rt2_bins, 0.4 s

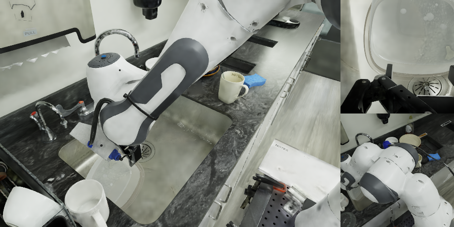R 569 175 -10, 1 -5 -100, 100 2 1, 79. Camera 205 449 542, 44 -63 -64, -80 -60 5

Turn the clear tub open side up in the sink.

0 128 152 140 129 127 128 23
